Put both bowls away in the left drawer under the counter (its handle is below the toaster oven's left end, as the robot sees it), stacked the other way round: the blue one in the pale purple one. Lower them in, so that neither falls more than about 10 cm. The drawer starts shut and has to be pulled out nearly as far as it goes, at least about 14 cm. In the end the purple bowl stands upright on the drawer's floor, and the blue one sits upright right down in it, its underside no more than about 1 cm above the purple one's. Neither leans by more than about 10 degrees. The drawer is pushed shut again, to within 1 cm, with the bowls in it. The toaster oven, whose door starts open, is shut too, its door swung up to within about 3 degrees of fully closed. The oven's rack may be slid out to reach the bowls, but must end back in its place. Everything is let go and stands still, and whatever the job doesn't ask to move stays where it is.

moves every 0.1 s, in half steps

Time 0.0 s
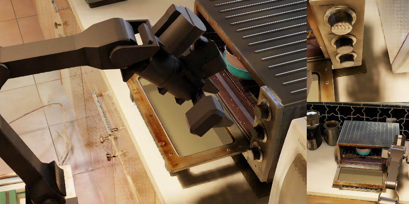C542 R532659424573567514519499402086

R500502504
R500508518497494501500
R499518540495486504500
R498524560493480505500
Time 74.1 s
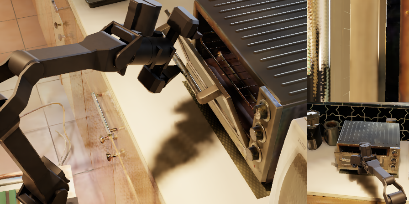C542 R522668480569543558543411516085

R527484509
R519490508
R517490507
R515492506
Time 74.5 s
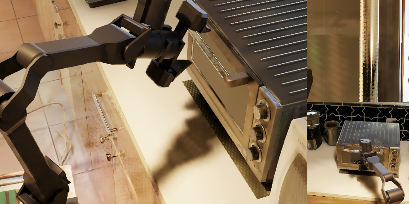C542 R525666482569544558543411516085

R513494505
R510496503
R509496505
R511496506
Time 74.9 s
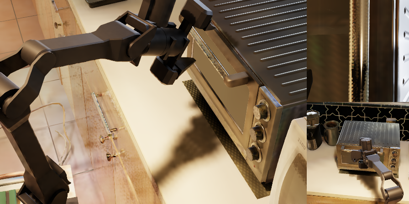C542 R528665483569544558543411516085

R512496504
R510496503
R508496502
R507498504
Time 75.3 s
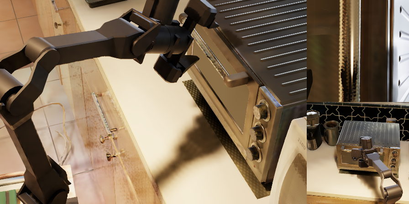C542 R530664483569544558543411516085

R507498504
R508496502
R508496502
R508498502
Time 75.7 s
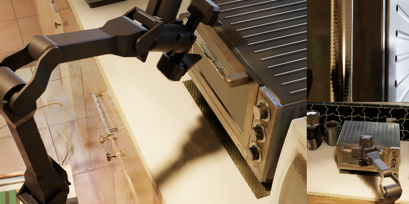C542 R531664484569544558543411516085

R509498505
R507498504
R508496502
R505498503
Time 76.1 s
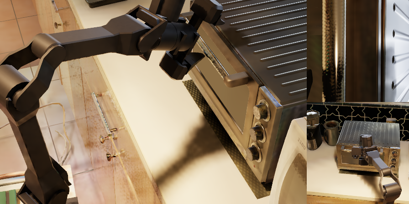C542 R533663485569544558543411516085

R504498502
hold
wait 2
R492496494
R484488487
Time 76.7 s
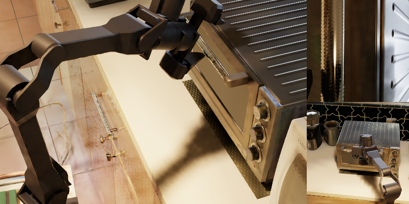C542 R532663484569544558543411516085

R481486481
R484490487
R468480483
R450466478
